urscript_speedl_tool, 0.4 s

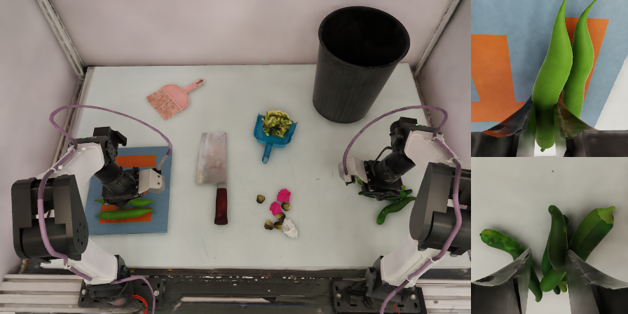R 361 918 433, -26 97 -1, -3 0 100, 34. L -321 930 416, 19 98 -2, 8 -4 -100, 14. Camera 968, -2 86 51, 100 2 0

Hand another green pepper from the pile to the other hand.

speedl(in_tool([-0.005, 0.001, 0.022, 0.00, 0.00, 0.00]), a=5) # right
rq_move(154) # right
speedl(in_tool([-0.003, 0.001, 0.014, 0.00, 0.00, -0.01]), a=5) # left
rq_move(255) # left
